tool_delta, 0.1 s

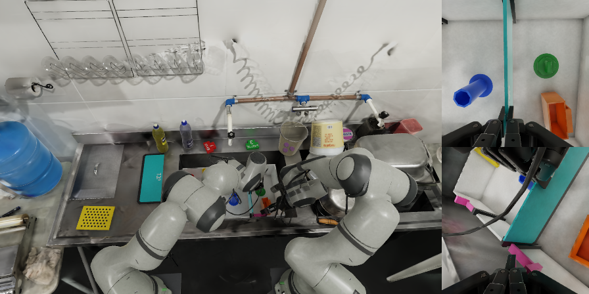R 213 1287 482, -65 76 -4, 63 57 53, 0. L 157 1316 606, 0 100 2, 100 0 6, 5. Camera 1250, 0 83 56, 100 0 0

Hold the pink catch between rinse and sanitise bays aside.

R498505498499499500500 L500500508500500500495
